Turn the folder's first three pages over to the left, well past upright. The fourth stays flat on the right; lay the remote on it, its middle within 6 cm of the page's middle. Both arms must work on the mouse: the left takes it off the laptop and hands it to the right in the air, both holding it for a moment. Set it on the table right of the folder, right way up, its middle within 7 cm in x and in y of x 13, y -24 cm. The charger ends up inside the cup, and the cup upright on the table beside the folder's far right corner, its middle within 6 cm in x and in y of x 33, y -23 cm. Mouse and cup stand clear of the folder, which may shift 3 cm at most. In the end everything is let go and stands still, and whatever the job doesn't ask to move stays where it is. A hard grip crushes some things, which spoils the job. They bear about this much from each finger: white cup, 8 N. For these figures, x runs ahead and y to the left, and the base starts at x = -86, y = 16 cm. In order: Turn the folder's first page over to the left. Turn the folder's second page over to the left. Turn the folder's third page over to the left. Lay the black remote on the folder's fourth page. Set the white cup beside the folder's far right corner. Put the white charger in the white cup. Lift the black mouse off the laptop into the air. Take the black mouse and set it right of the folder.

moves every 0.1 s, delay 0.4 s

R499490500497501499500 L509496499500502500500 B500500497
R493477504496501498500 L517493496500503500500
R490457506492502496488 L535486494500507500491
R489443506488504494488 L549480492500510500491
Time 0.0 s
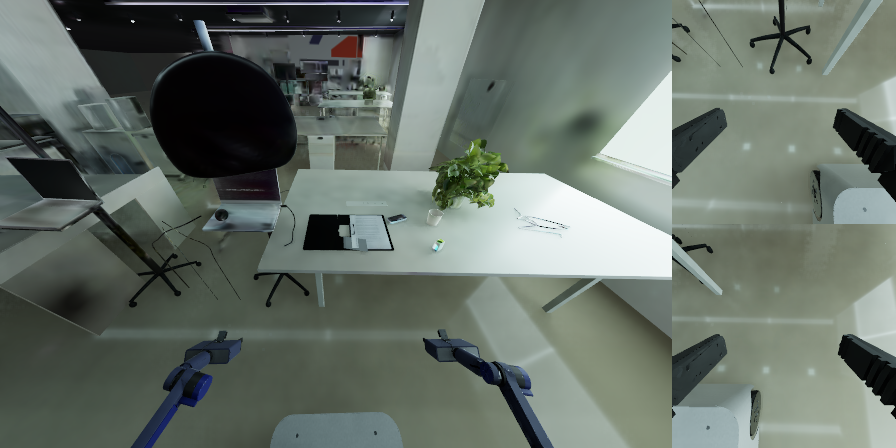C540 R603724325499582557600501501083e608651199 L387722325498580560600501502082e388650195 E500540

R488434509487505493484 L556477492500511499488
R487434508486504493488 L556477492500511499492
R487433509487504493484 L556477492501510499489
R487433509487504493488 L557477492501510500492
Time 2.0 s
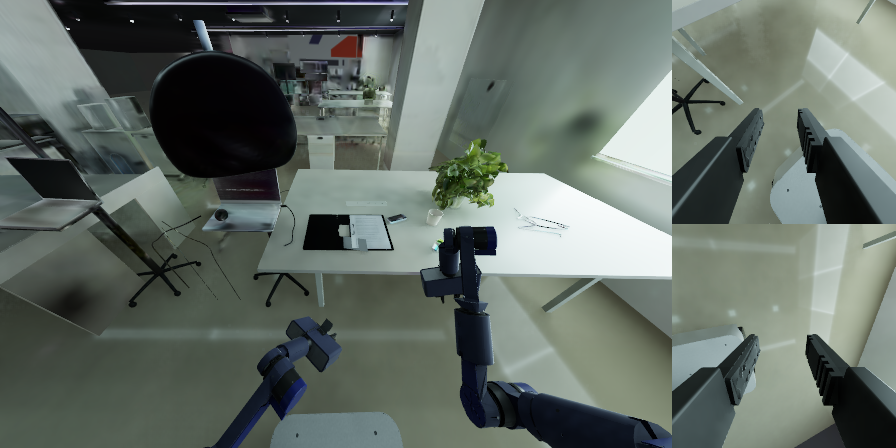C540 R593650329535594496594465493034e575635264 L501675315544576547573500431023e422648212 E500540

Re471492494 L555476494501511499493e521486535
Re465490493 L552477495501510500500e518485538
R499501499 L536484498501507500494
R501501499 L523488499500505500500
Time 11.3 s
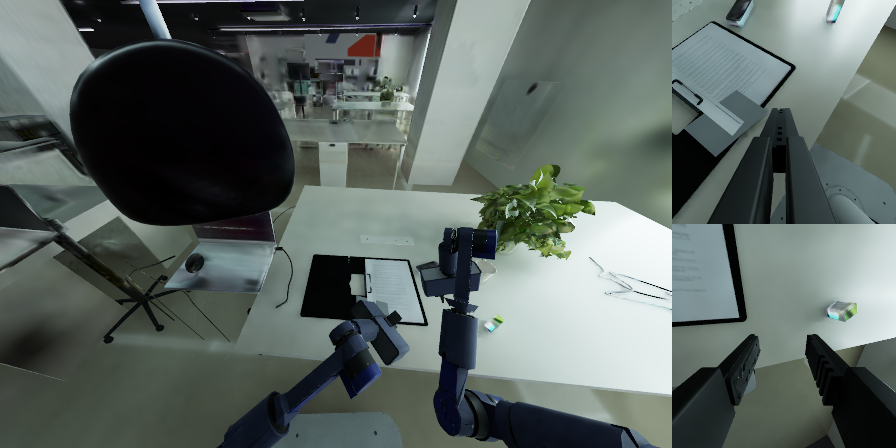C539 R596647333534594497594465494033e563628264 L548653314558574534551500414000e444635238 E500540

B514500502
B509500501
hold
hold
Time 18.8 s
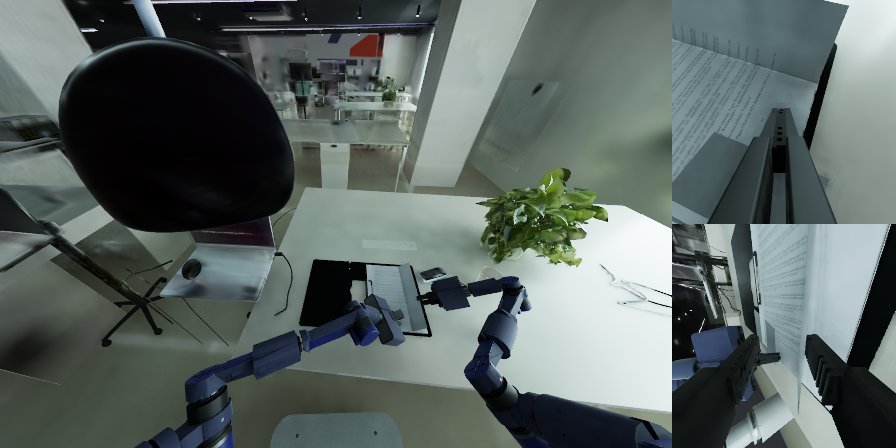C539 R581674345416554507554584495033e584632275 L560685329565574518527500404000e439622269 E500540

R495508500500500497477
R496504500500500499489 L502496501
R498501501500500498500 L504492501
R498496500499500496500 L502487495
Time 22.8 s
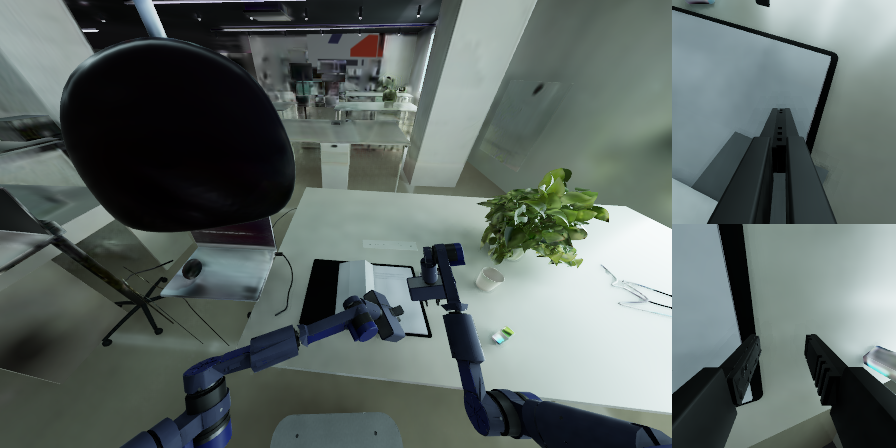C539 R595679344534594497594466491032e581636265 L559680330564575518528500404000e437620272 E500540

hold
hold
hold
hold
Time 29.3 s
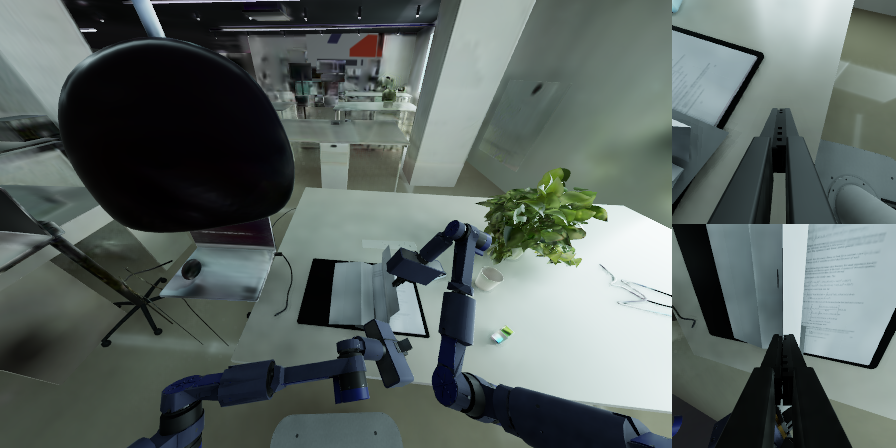C539 R547651348470595502595530490001e560624272 L555673302565574517526500403000e424630267 E500540

R481508501499500492532
R487498502499500494522e501493507
R489490502499499495505e503492511
R499474501
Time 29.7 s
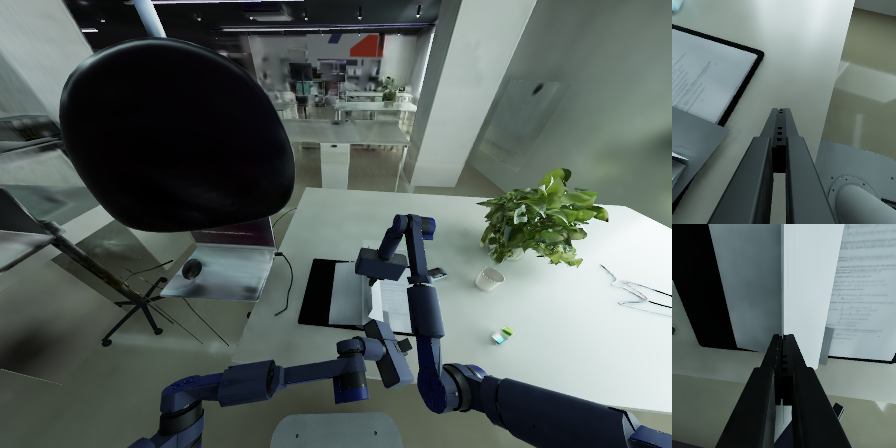C539 R530655350489599500599511491010e553617272 L555673302565574517526500403000e424630266 E500540

R506461499
R537477497
R565500494
R577516491500502497500 L502501507
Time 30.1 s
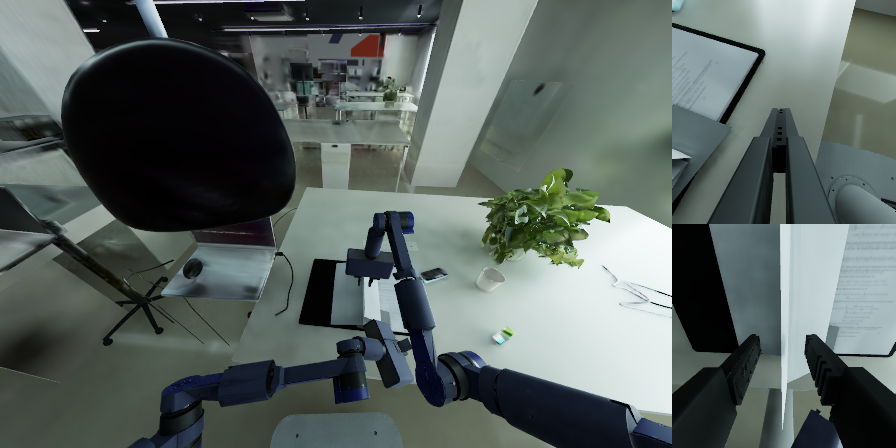C539 R527650350496600499599504490032e553615275 L555673302565574517526500403000e424630266 E500540

R574519491500501495500 L504502514
R571529492498500490500 L508503528
R568537493498501485500e527523487 L511504539
R566543492498501482500e522522482 L512504544
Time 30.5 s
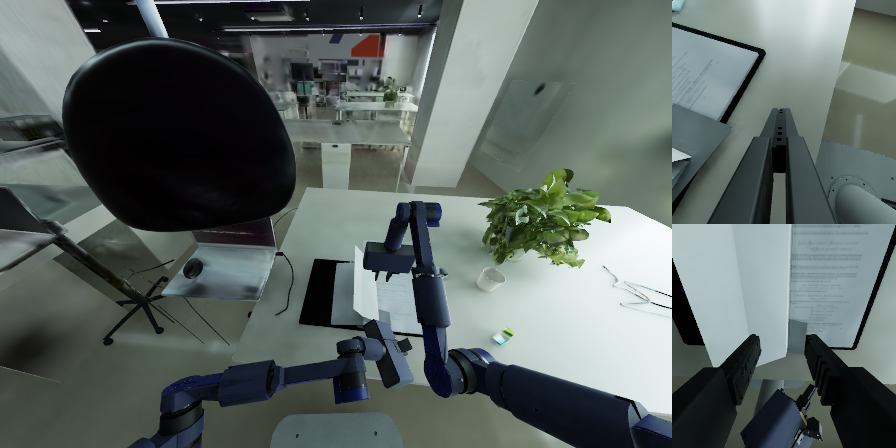C539 R549646349498600500600502490032e561619276 L555674302564575517526500403000e425629268 E500540

R564546491498501481500 L512504545
R551545493498500484500 L510506537
R537543495498500489500 L509507527e520488502
R519530497499500495500 L505507513
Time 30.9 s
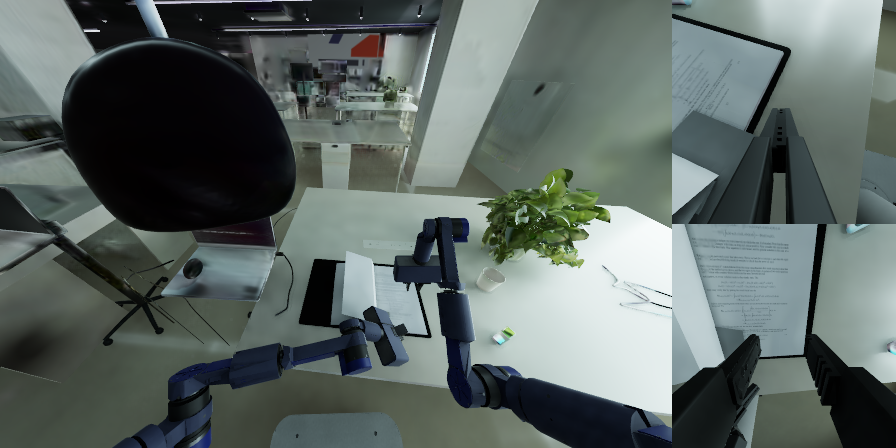C539 R577660346517599498598483490032e575630272 L557677318564575517526500403000e429624272 E500540

R506519498 L502506502
R501509500 L501503499
R500502500
hold
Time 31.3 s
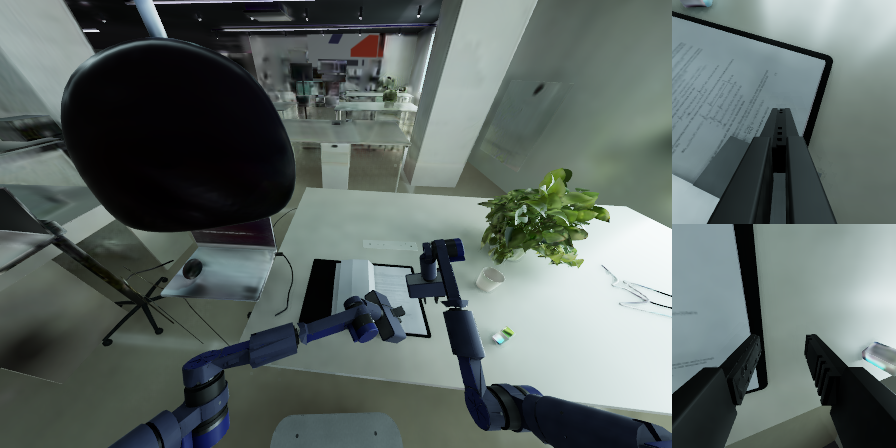C539 R594677344533594496594466490032e582636266 L560681330564575518527500404000e436618275 E500540

hold
hold
hold
hold
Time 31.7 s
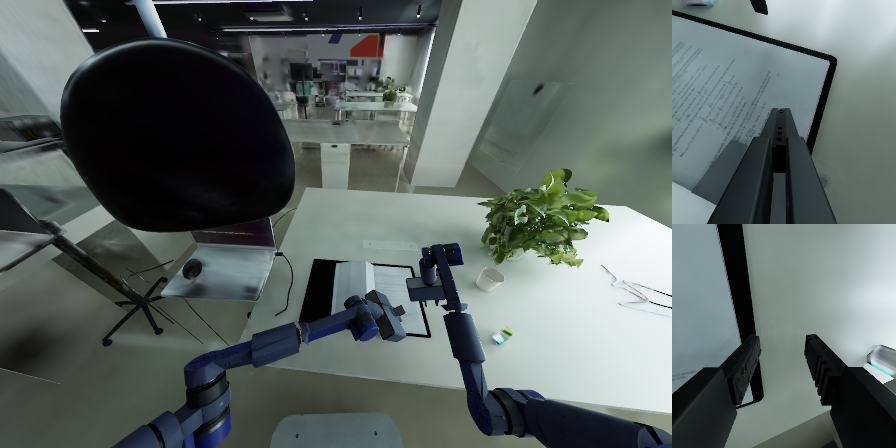C539 R594679344534594496594466490032e583637265 L560681330564575518527500404000e437618274 E500540

hold
hold
hold
R499508500 L498507501
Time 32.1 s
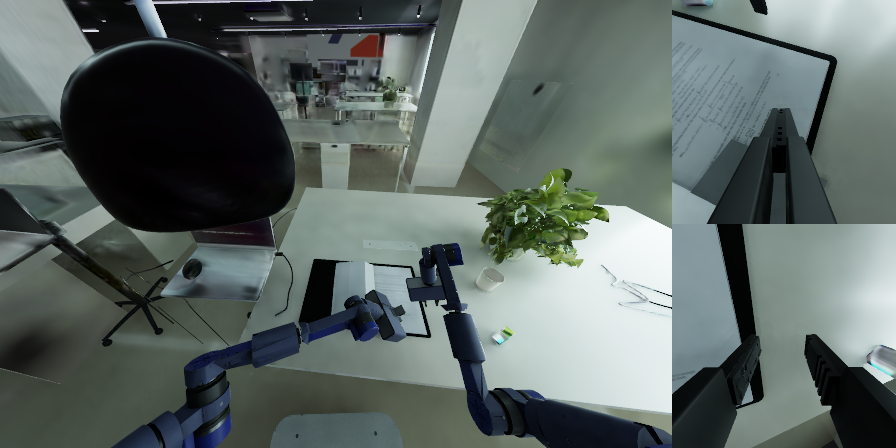C539 R594679344534594496594466490032e583637265 L560681330564575518527500404000e437618274 E500540

R497516500 L496512501
R497517500 L496511500
R498515500 L498508499
R497509500 L498507499
R495504501 L497506499
R495501501 L498503500
R496500500
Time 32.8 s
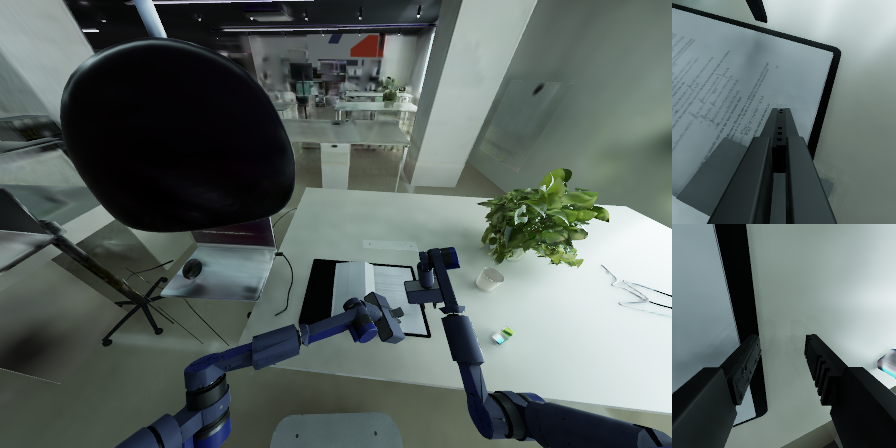C539 R594685344534594496593466490032e582637264 L560684330564574517526500404000e437619273 E500540

R498500500
hold
R499499500
R499498500 Le498497505
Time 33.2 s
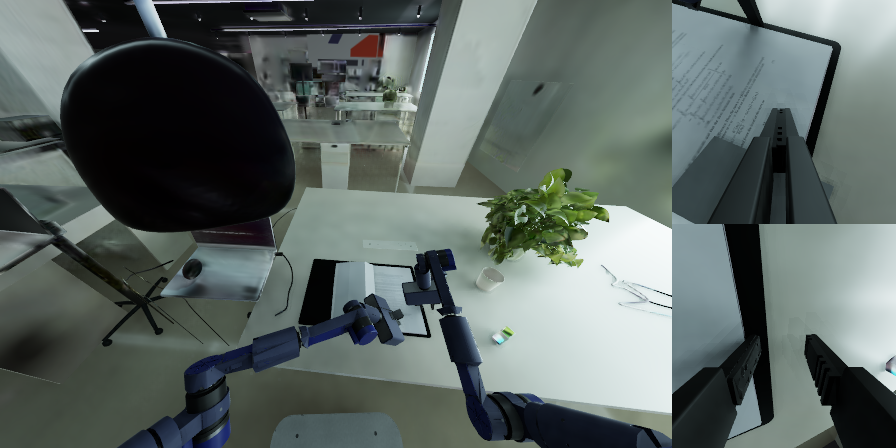C539 R592686344534594496593466490032e582637264 L560685329565574517526500403000e437619273 E500540

R499497500 Le497497505
R499496500
R498493500
R497490500
R497489501500500504500
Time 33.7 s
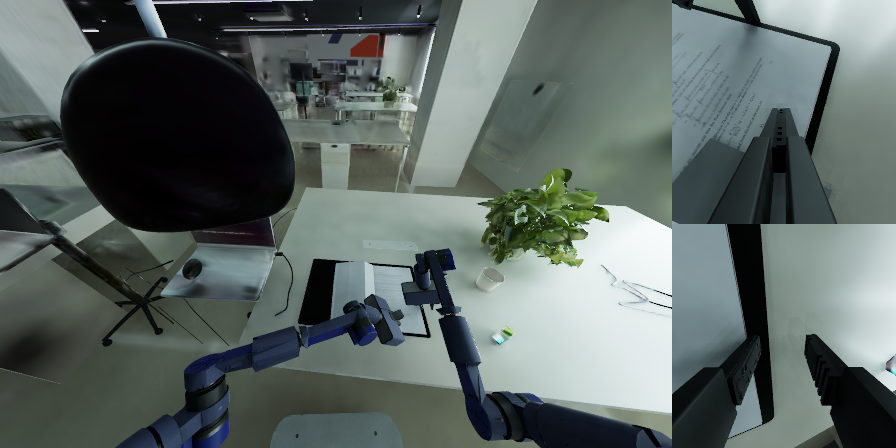C539 R592686344534594496593466490032e581637264 L560685329565574517526500403000e437619273 E500540

R498490501501500508500
R498494500502500516500
R498497500503500523500
R499500500503501527500
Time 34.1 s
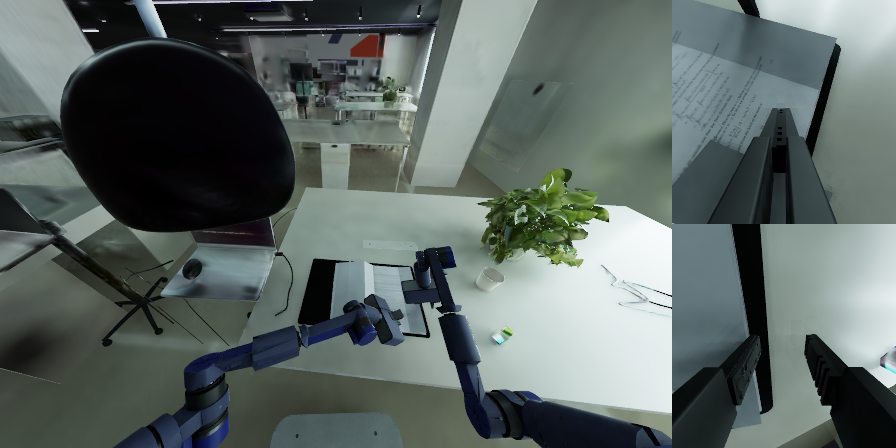C539 R591682344532595496594468490032e581637264 L560685329565574517526500403000e437619274 E500540

R499502499503501529500
R499504499504501530500
R498506500504500530500
R495504501503500531500
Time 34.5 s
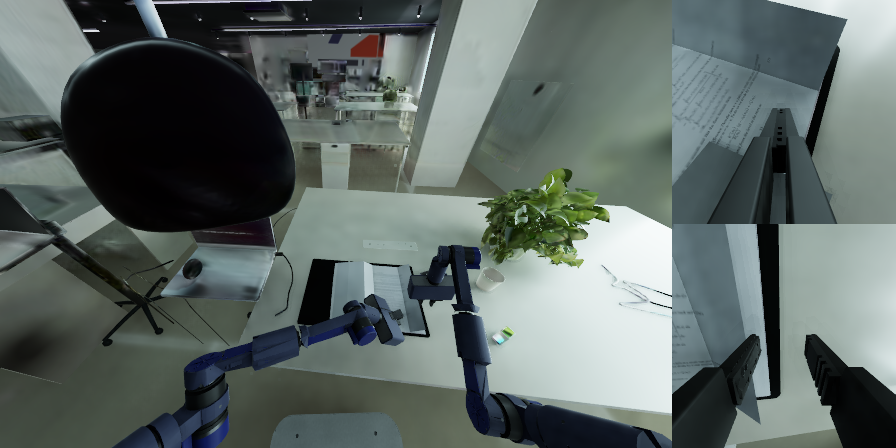C539 R589680345501600499600499490032e583637264 L560685329565574517526500403000e437618274 E500540

R492501501503501532500 Le498497505
R488498501504501532500 Le498497505
R485496502504500532500
R484494502503500526500
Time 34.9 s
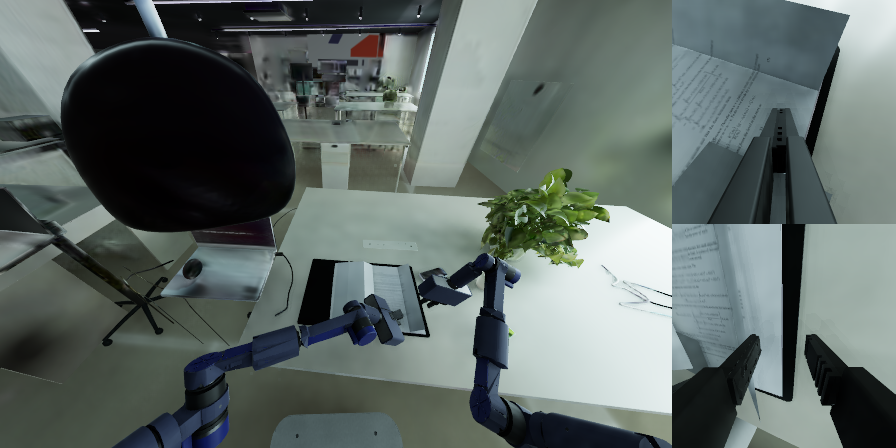C539 R587682345457590503590544491032e585638265 L560685329565574517526500403000e437618274 E500540

R485493502502501519500
R491490501501500510500
R497487500500500504500
R501488500
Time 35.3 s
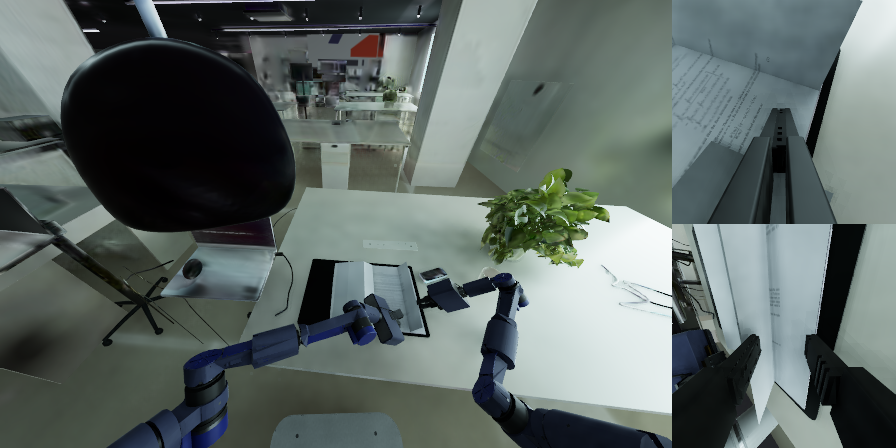C539 R581681345422562507562578493032e588637269 L560685329565574517526500403000e436618275 E500540

R502491500
R501496500
hold
hold
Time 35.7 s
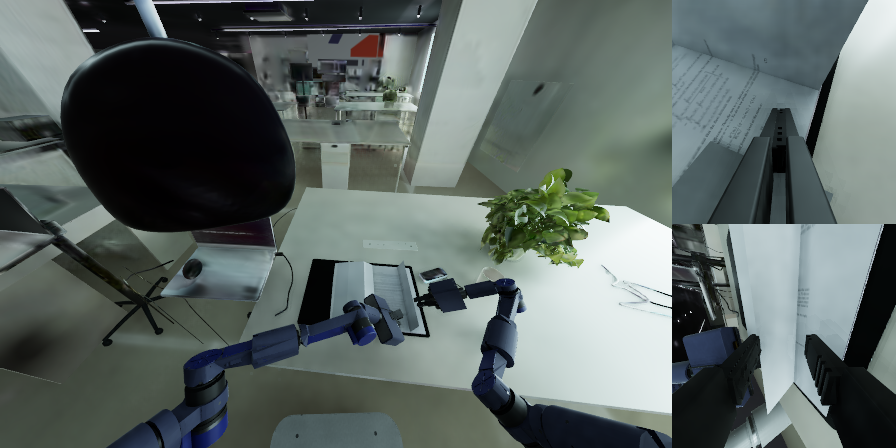C539 R579676345417555508554584494032e588636270 L560685329565574517526500403000e436618275 E500540

hold
hold
R502509500499500490488
R504518499498500480488
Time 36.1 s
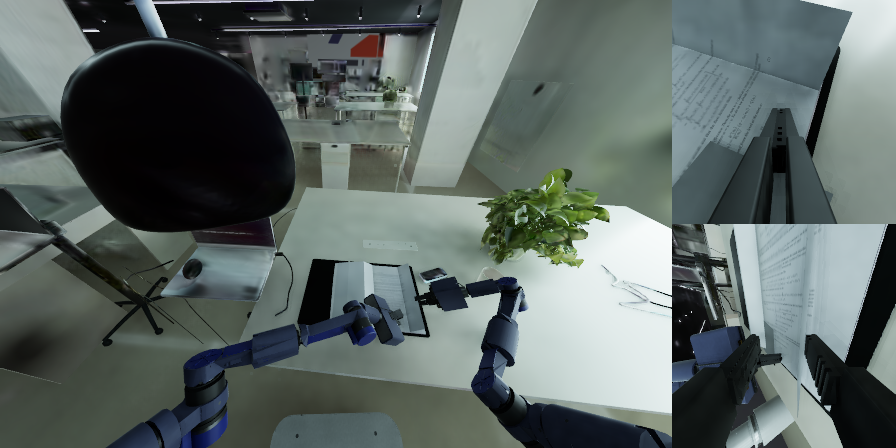C539 R579675346417554508554584494032e588636271 L560685329565574517526500403000e436618275 E500540

R499515499498500487474
R495509500499500497478
R496504500500500499490 L502496500
R498501500500500498500 L504492500
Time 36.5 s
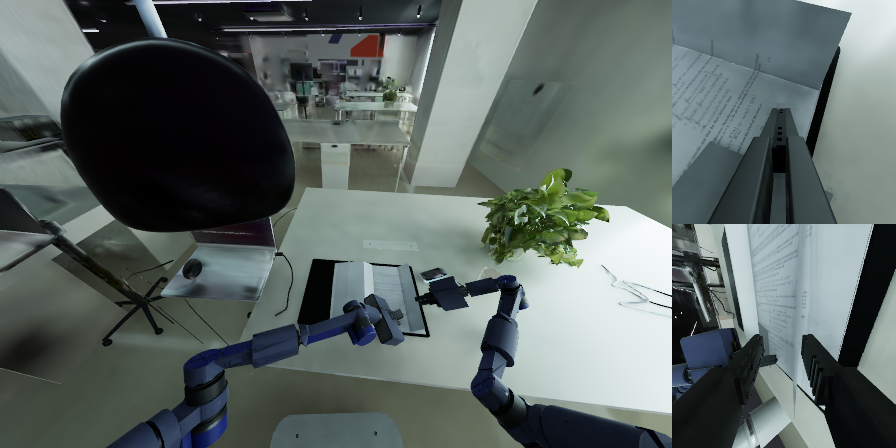C539 R581678346425566508565575493023e587636270 L560685329565574517526500403000e436618275 E500540

R498497500499500496500 L501487494
R499492500499500495500 L497483487
R496481500499500493500 L491484469
R493472500498500490500 L486487455
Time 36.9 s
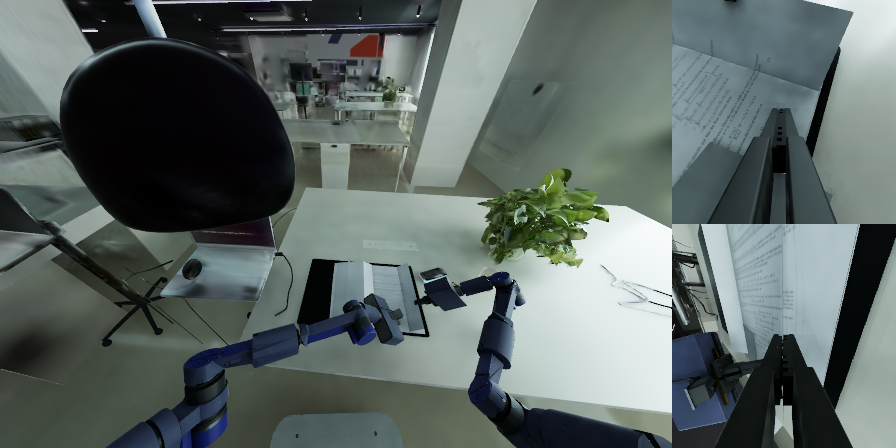C539 R579679346427568508568573493001e585637268 L560685330564575517526500404000e435618275 E500540

R484463501498500486500 L484488450
R477457502498500484500e485491506 L481489453
R466460504498500485500e480489506 L466487471501495499500
R459466505499500486500 L451485488501491499500
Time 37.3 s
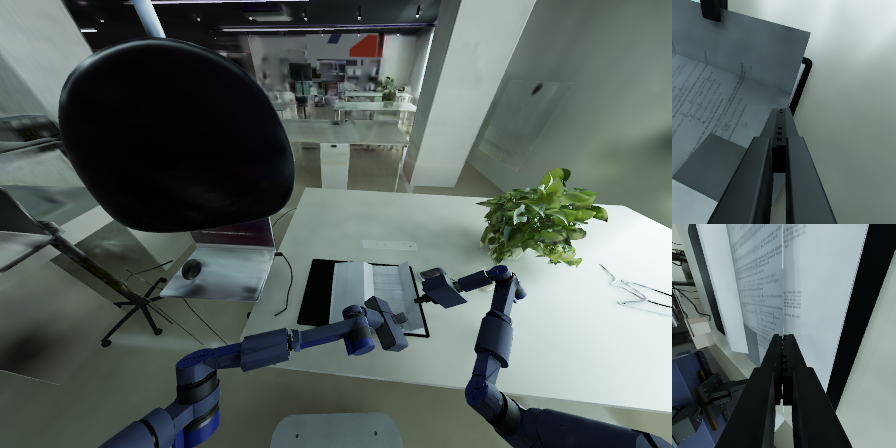C539 R578673346436576506576565492000e581636268 L558676317565574517526499404000e428622274 E500540

R452475506499500487500 L439485501501488499500
R449483506499499486500 L435484507500487499500e452521474
R448494506498499485500 L433484508500487500500e454518471
R449501506498499485500 L433484507500486499500
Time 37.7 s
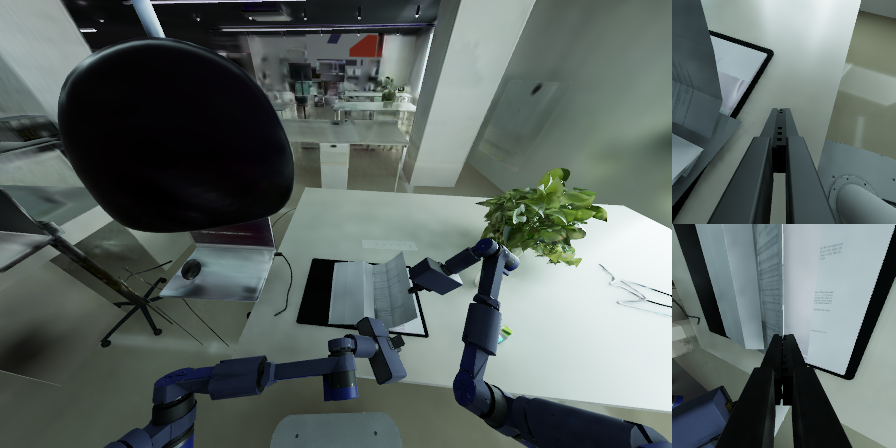C539 R564657347455589504588546490000e573631270 L545670303564574522532500405000e414631267 E500540

R457507504499499485500 L433484508501486499500
R464511504499499485500 L433484508501486499500
R474510502498499489532e484487502 L433483508500486499500
R483507502499499492532 L433484508500486499500
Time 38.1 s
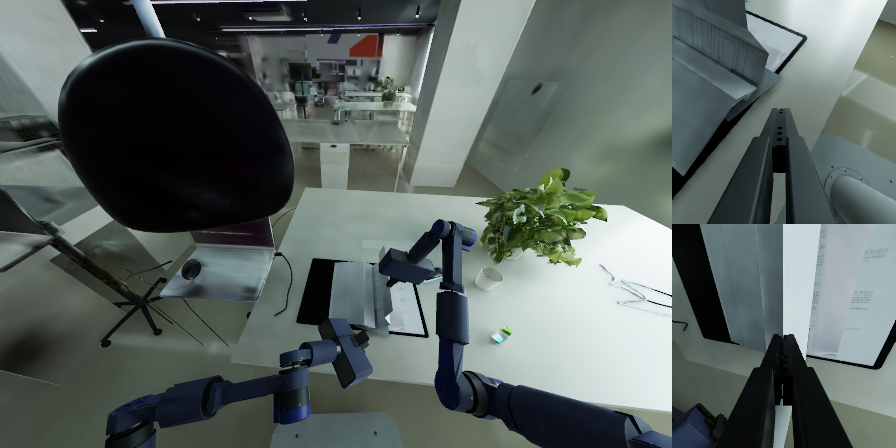C539 R542653349474597502596526489001e562624272 L517662306560572535550500414000e394638257 E500540

R487498501499500494521 L449488506501490500500e473502475
R489489501499500495505 L465492504500493500500e483502480
R493480501 L483496501500496499500
R496473501 L496499500
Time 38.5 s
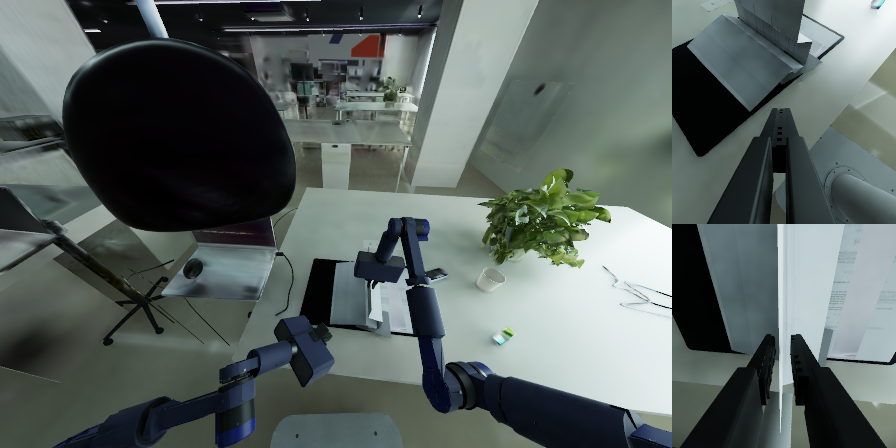C539 R532658350492600500599508489028e555619273 L489655309553571547567499426000e379640247 E500540

R498476501e502493509
R498482500e504495507
R500491500
R500498500
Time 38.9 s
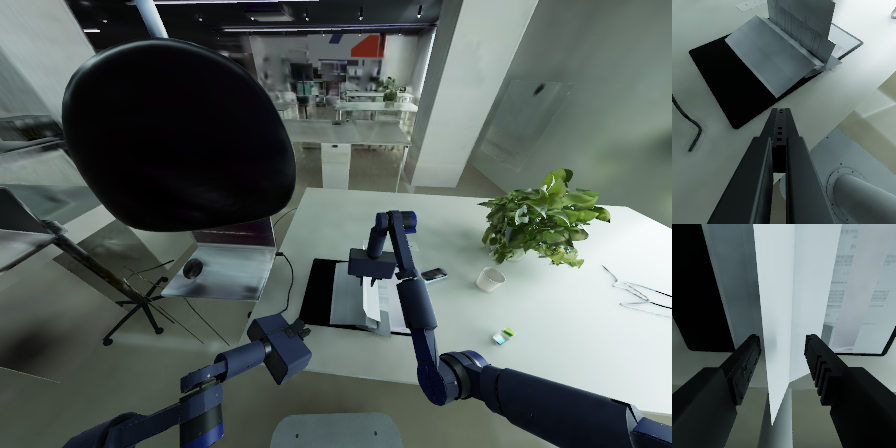C539 R528650350496600499599504490032e553615275 L480652310550570551572500430000e372640241 E500540

hold
hold
hold
hold
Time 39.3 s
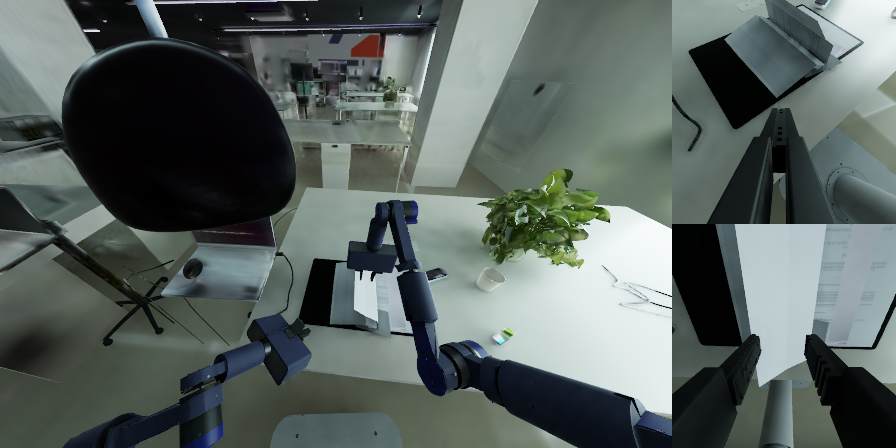C539 R528645350496600499599504490032e553612277 L480652310550570551572500430000e372640241 E500540

hold
hold
hold
hold
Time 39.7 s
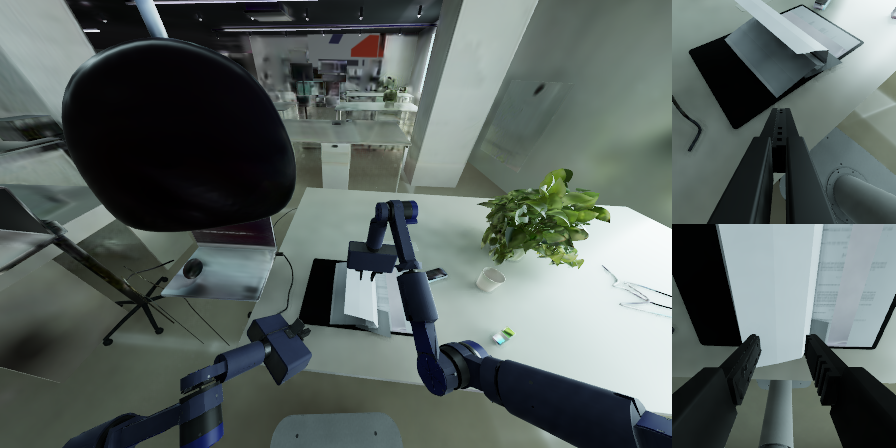C539 R528645350496600499599504490032e553612277 L480652310550570551572500430000e372640241 E500540

hold
hold
hold
hold
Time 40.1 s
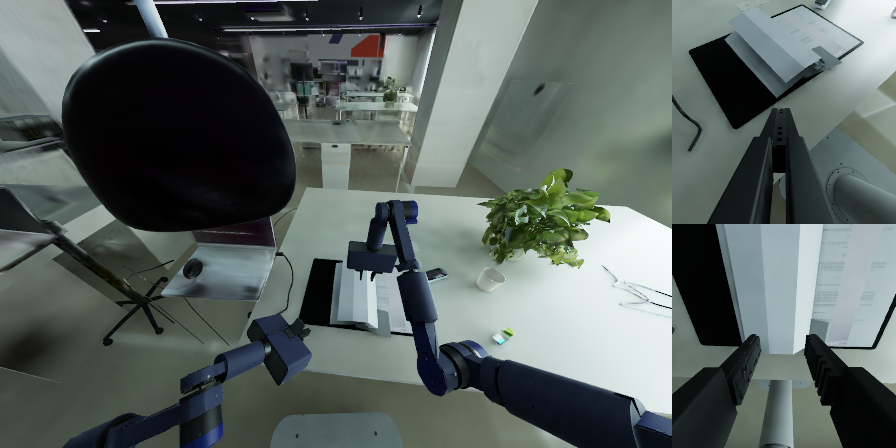C539 R528645350496600499599504490032e553612277 L480652310550570551572500430000e372640241 E500540

hold
hold
hold
hold
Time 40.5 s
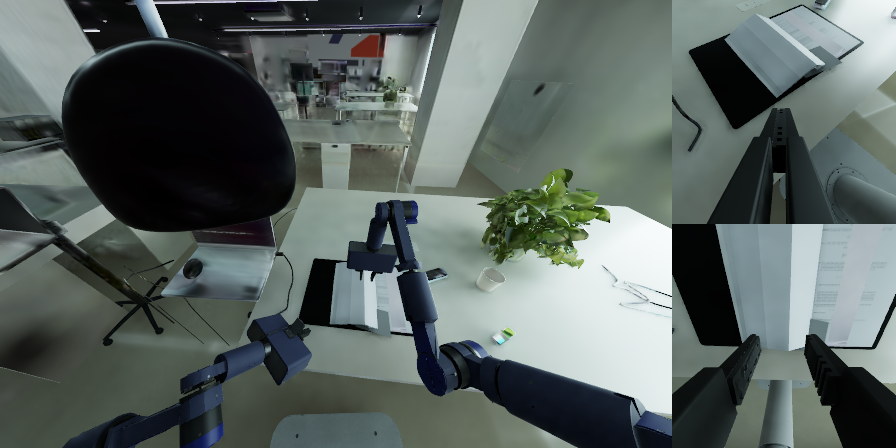C539 R528645350496600499599504490032e553612277 L480652310550570551572500430000e372640241 E500540

hold
hold
R511500504500504500500 L489496502500496500500
R520499507500508500500 L479492505500492500500
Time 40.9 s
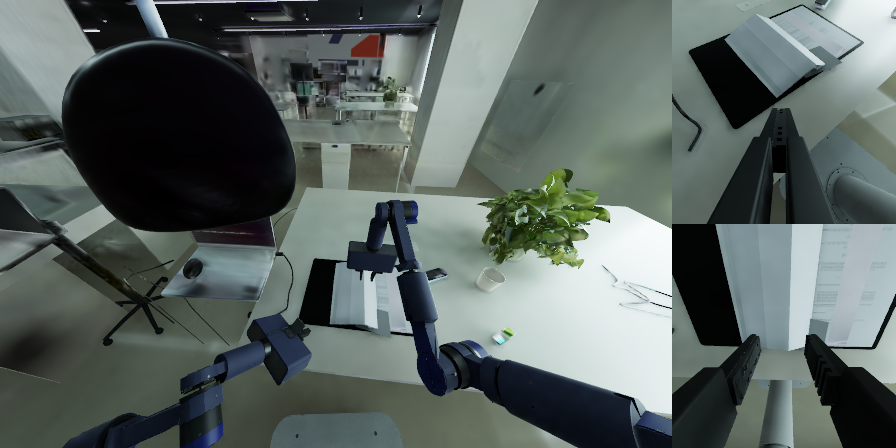C539 R528645350496600499599504490032e553612278 L480652310550570551572500430000e372640241 E500540

R538499514500515500500 L459485509500484500500
R553499519500520499500 L442479513501477500500
R560503521499523499500 L435477515501475501500
R560507521499523500500 L434477515501475500500
R559514521499523500513 L434479516501474500500e503504488
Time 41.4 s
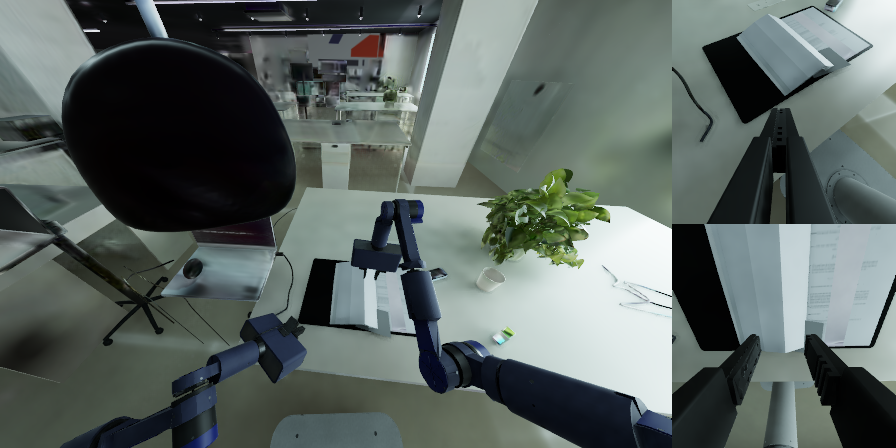C539 R536645354496600500597504478032e556613280 L471649312543570557580499441000e371640238 E500540

R557520521500523499513e515499511 L433482517501474500500e506505492
R557524520500523499515e516498510 L435485519501475499521
R556525520499523500510 L434488521501476500521
R557525520499522500514 L434491523501476500535
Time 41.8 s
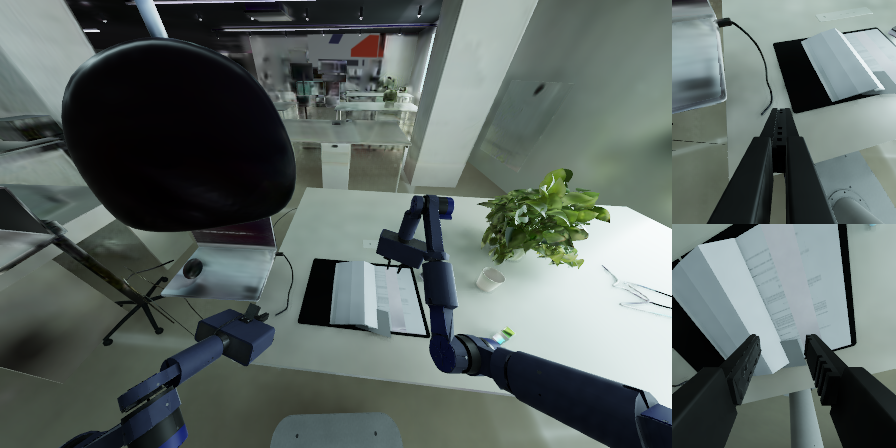C539 R560648363497600500584503446039e564613285 L441639318517569570597502476000e368641233 E500540

R556524520499522499510 L433494524501476500523
R556525519499523499514 L432496525501476500534
R556524520500522499510 L432496526501476500523e503499511
R550526518500518500509 L438500526501479500528e503499509
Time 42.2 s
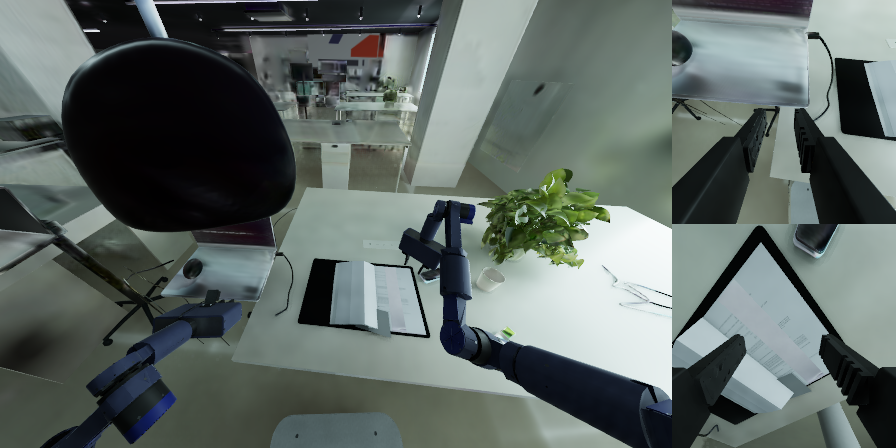C539 R584658373498600500561502421060e573611291 L413634326491568573599500512032e368641233 E500540

R543528515499513500505 L444505525501483500517
R527523508499506500500 L456512525500491500507
R513515504 L467519524500496500500
R505508501 L478516517
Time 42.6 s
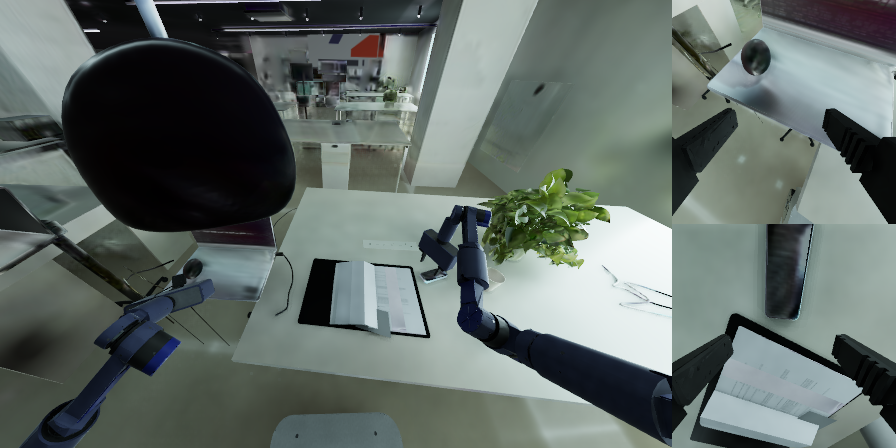C539 R606669381499600500533500406076e584608297 L384633336466567566589500546075e366640236 E500540

R500503500 L487511510
L495505505
L498502501
hold
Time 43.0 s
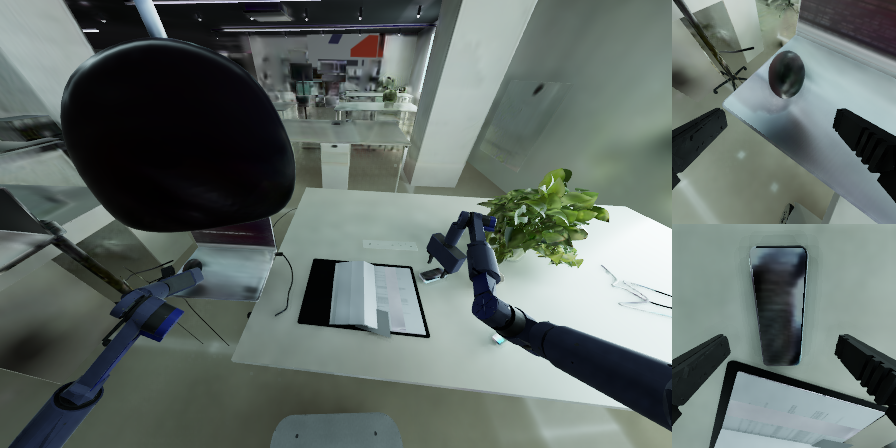C539 R613676384499600499528499404078e591605300 L369639345460567563584500554082e364639236 E500540

hold
R501507502501500496500
R503515503502499493500
R503523502502499494500
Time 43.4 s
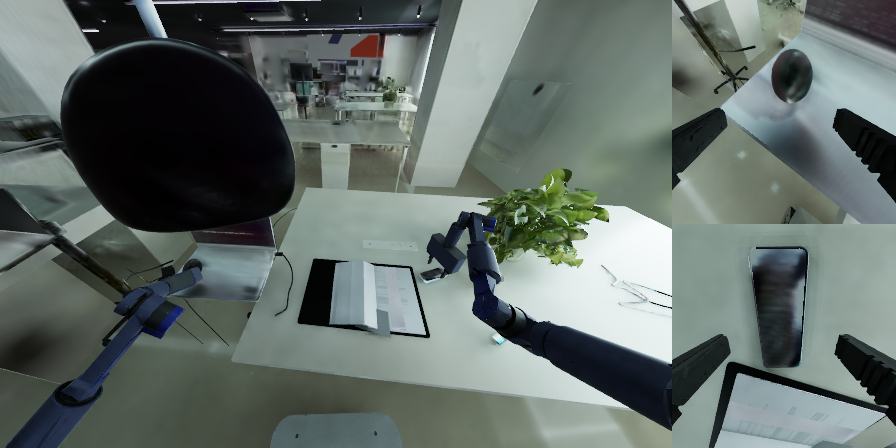C539 R613676384499600499528499404078e591606300 L368640346460567563584500554082e363639236 E500540

R502529502501499496500
R502523501
R502514500
R501507499500501500460
R500502500500501500460
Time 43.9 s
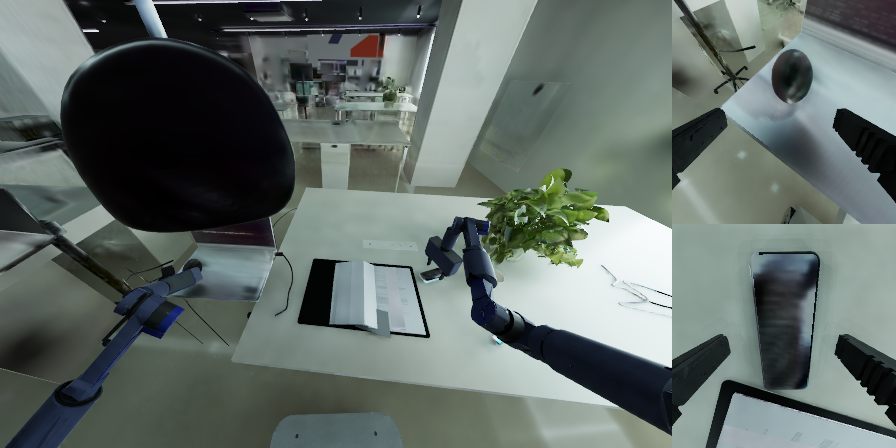C539 R614684385507600502529500404078e591608299 L368640346460567563584500554082e363639236 E500540

R500500500500500500460
R500501500500500500460
R500501500500500500460
R500500500500500500460
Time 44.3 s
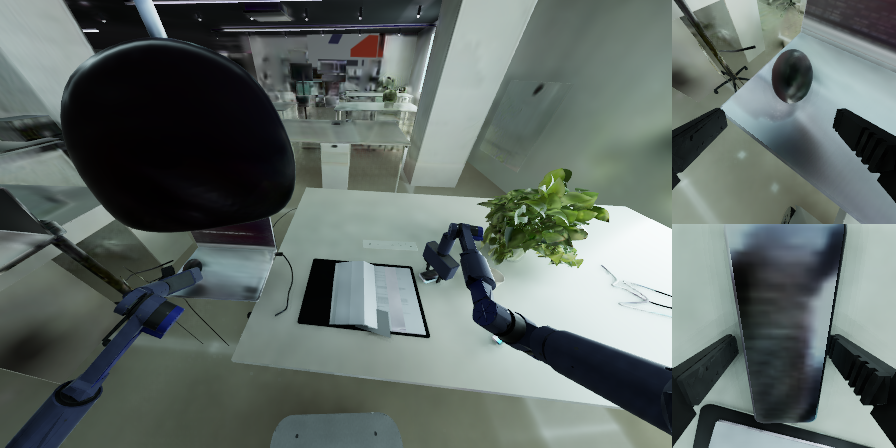C539 R614688385507600502529500404050e592608298 L368640346460567563584500554082e363639236 E500540

hold
hold
hold
hold
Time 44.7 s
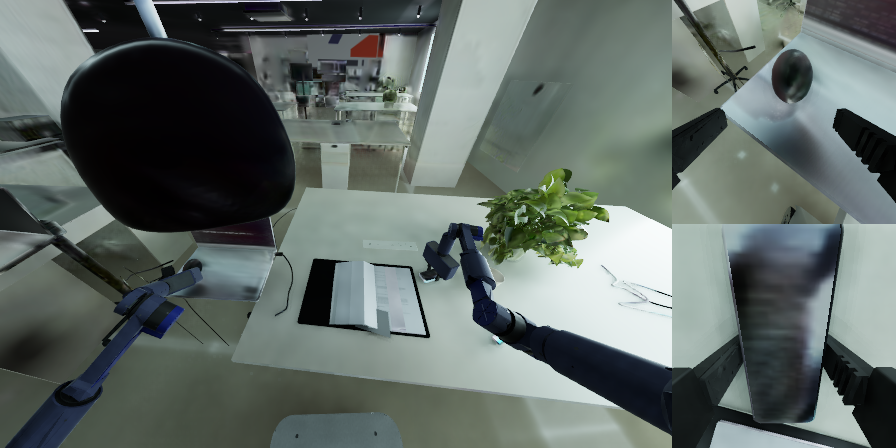C539 R615688385507600502529500404050e591609298 L368640346460567563584500554082e363639236 E500540

R498493498500499500490
R496486497500497500490
R488474494500494500490
R481465491500492500490
R466476484500486500490
R456489478500480500490
R448499473499477500490
R446500473500477500490
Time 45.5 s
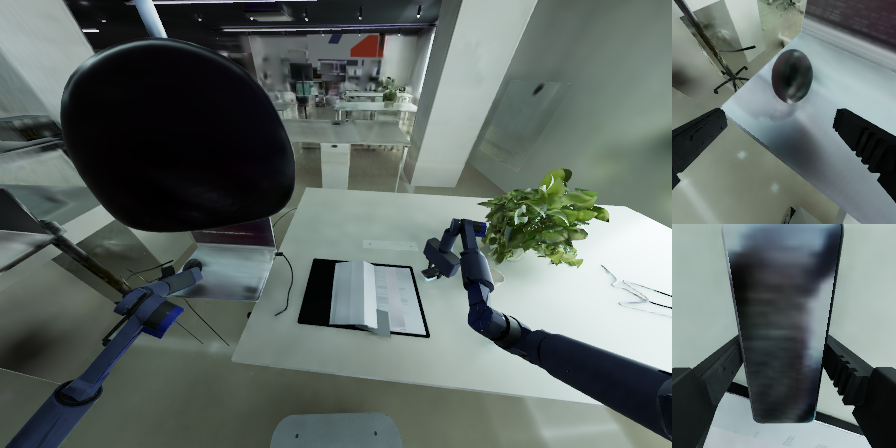C539 R611677383508600503536500407050e586612295 L368640346460567563584500554082e363639236 E500540

R444501472500477500490
R445501472500476500490
R452511475500481500490
R460521479500488500490
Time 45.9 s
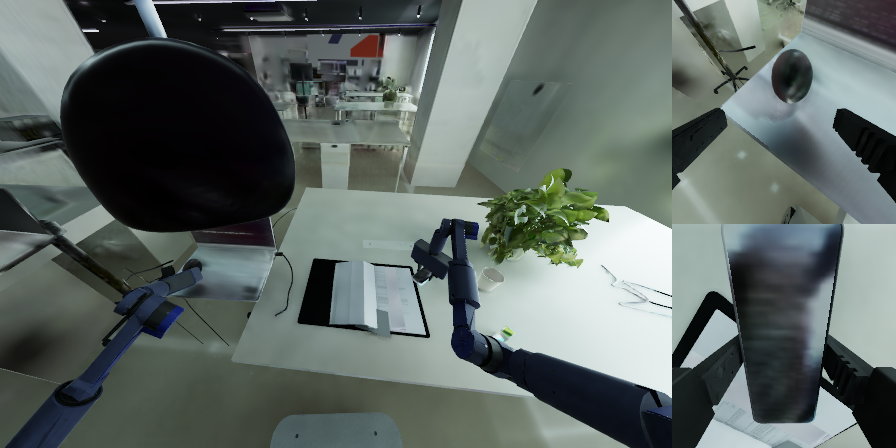C539 R591674373507600505565500424050e575620285 L368640346460567563584500554082e363639236 E500540

R475525487499494500490
R488525494
R496516498
R499509499
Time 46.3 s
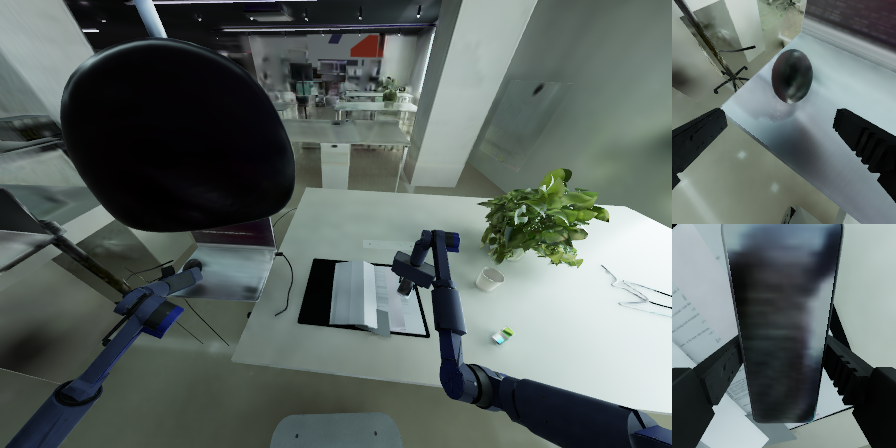C539 R572679362505600507583499444050e568626274 L368640346460567563584500554082e363639236 E500540

R500504500
hold
hold
hold
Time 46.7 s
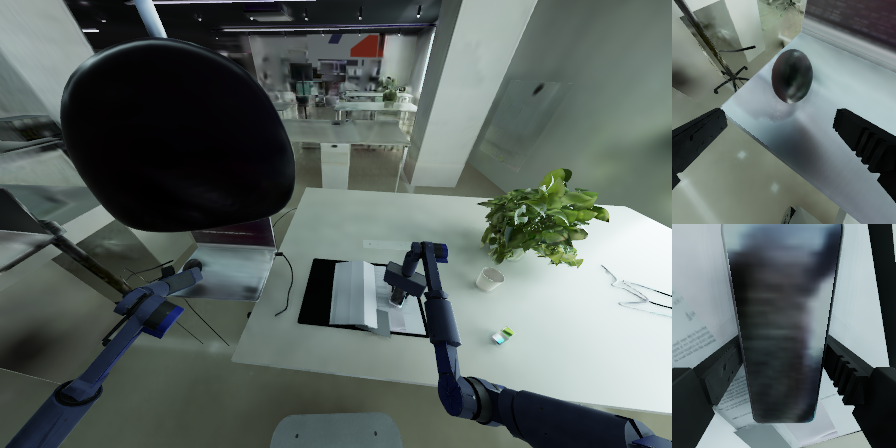C539 R568686360505600506584499446050e566628270 L368640346460567563584500554082e363639236 E500540

R500500500500500501523
R500500499500500501523
R499494499500500500518
R500487500
R500473500
